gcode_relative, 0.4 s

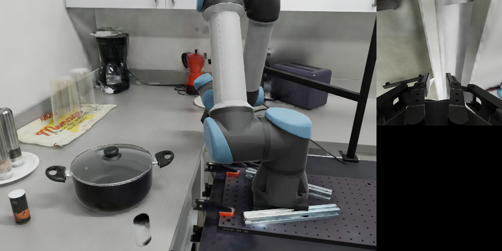R 139 -465 18, -50 -14 -85, -8 -97 21, 27. Camera 98 818 622, 18 -90 -40, -98 -19 0

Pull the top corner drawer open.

G91 G1 X44.8 Y-9.7 Z-0.4 A-5.7 B-9.6 C6.7 S27.2
